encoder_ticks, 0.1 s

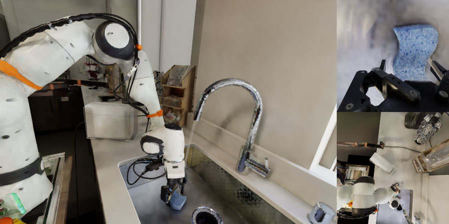R joints 18 49 -19 -124 50 171 26, 504 -98 -155, 5 -11 -99, 94 35 1, 88. Camera 207 -533 422, 45 84 -31, 89 -46 6
2254,2606,1835,634,2614,3999,2342,88

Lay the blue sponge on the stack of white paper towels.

2234,2609,1856,637,2625,4022,2322,88
